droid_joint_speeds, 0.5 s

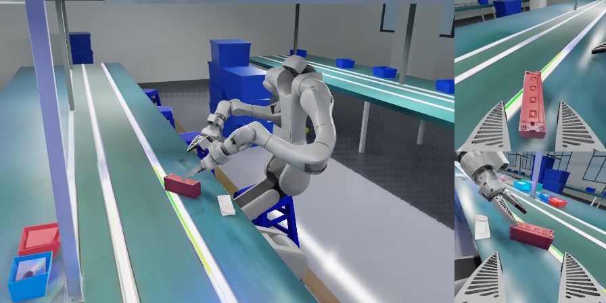R joints -126 -26 33 -140 11 -26 58, 393 -198 129, 60 64 -48, 77 -62 15, 119. L joints 64 53 33 -134 -64 58 9, 491 -11 105, 49 -59 -64, -78 -63 -1, 104. Camera 905 1630 832, -32 -88 -34, -94 34 0

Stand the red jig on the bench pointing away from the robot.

[0.00, -0.10, -0.01, 0.07, 0.09, 0.05, -0.02, 0.01, -0.08, -0.05, 0.06, 0.08, 0.02, 0.02, -0.07, 0.13]
